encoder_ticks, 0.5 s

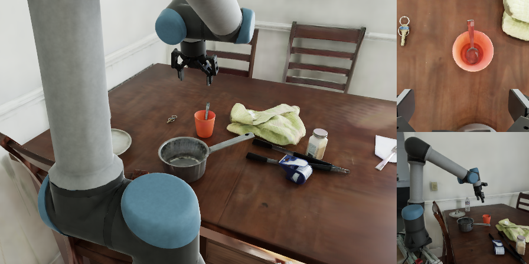R joints -206 -82 112 -133 -88 2, 560 -117 243, 23 -8 -97, -46 -89 -3, 85. Camera -331 -13 625, 83 -11 -54, -12 -99 1
-298,1113,3321,530,1044,2066,85

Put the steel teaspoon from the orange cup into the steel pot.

-312,1285,3303,308,1048,1983,85
